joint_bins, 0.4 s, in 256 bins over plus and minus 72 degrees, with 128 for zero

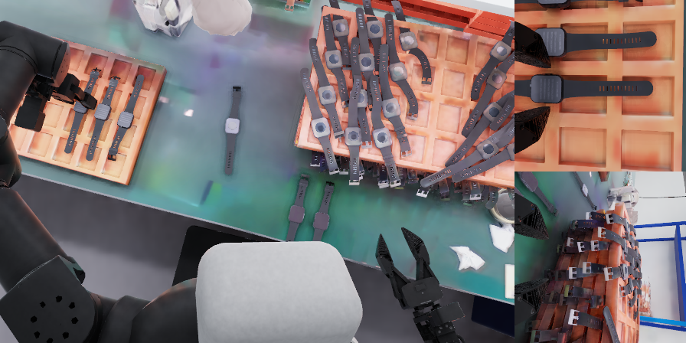R joints 65 -51 -4 -113 -30 -36 7, 258 -272 148, 83 49 -26, 50 -86 0, 49. L joints -80 58 -105 -49 -101 -62 20, 405 571 52, -1 1 -100, 2 100 0, 48. Camera 156 24 1122, 17 4 -98, 24 -97 0

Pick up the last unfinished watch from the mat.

128 128 128 128 128 128 128 137 121 137 138 105 152 113 94 134
